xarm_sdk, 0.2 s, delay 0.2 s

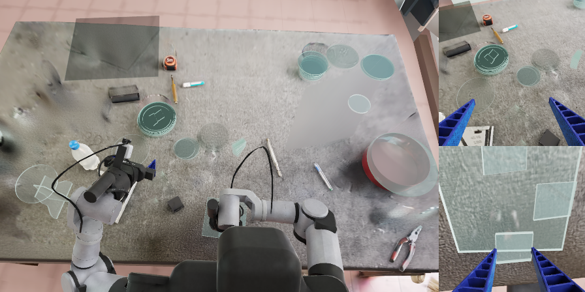R 245 15 40, 0 1 -100, -10 -99 -1, 48. L 439 327 308, 80 -19 -57, -25 -97 -3, 103. Camera 31 58 1263, 44 -1 -90, 3 -100 2
right.set_servo_cartesian([244.7, 14.6, 40.2, -179.7, 0.3, -6.0])
right.set_gripper_position(398)
left.set_servo_cartesian([438.7, 326.9, 307.9, -177.4, -55.2, -16.9])
left.set_gripper_position(850)

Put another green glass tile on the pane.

right.set_servo_cartesian([243.9, 19.9, 30.7, -180.0, 0.2, -5.8])
right.set_gripper_position(312)
